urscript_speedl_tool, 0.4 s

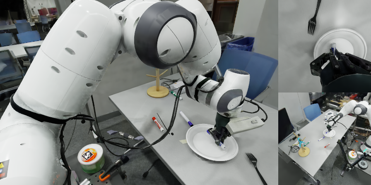R 331 591 522, -1 100 -3, -96 -2 -26, 17. Camera 622, -3 51 86, 100 6 0

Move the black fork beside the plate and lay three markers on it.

speedl(in_tool([0.000, -0.001, 0.002, 0.00, 0.01, -0.01]), a=5)
rq_move(255)
